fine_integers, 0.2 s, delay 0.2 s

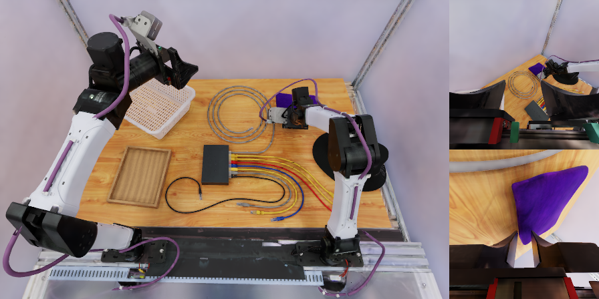R 523 -287 14, 54 -4 -84, 84 -4 54, 31. L 404 131 420, 74 -67 -7, -66 -75 6, 84. Camera -113 8 855, 50 2 -86, 2 -100 -1
52288,-28743,1371,19357,18376,5284,3126,40356,13121,42030,18657,-6497,17053,8423

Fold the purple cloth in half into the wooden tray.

52650,-28633,453,19399,18539,5294,2094,40355,13122,42042,18654,-6498,17056,8423
